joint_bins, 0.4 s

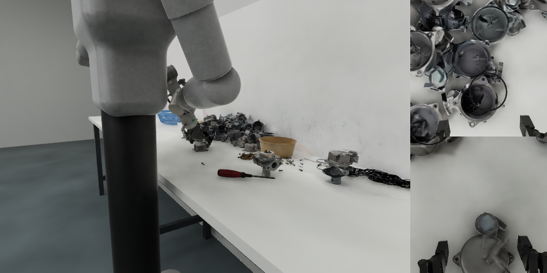R joints 29 -9 -84 -69 59 25 -46, 343 260 35, 56 45 -69, 63 -78 0, 72. L joints 18 64 -2 -103 -64 50 2, 396 419 94, 49 -7 -87, -16 -99 0, 72. Camera -156 -636 259, 49 85 -19, 86 -50 0

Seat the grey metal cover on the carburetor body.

127 127 126 135 126 123 132 242 128 128 128 128 128 128 128 255
